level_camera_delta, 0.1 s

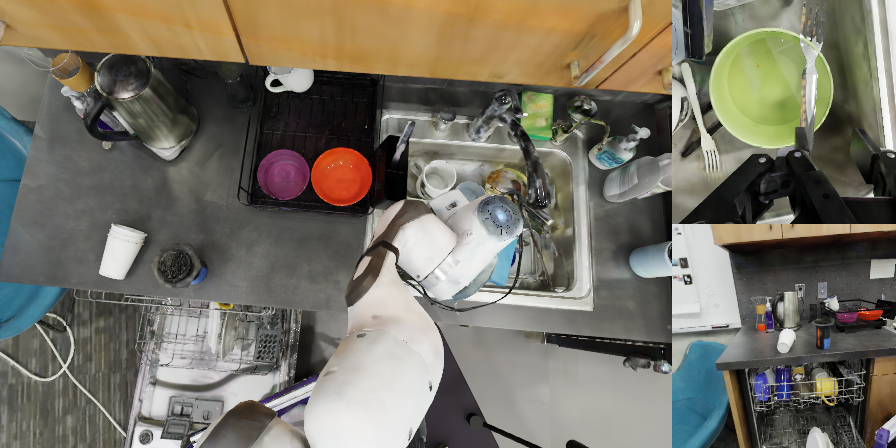R 231 909 130, 0 100 -1, -34 0 -94, 37. Camera 1123, 0 98 21, 100 0 0

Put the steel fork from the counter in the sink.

R500501500500500500499
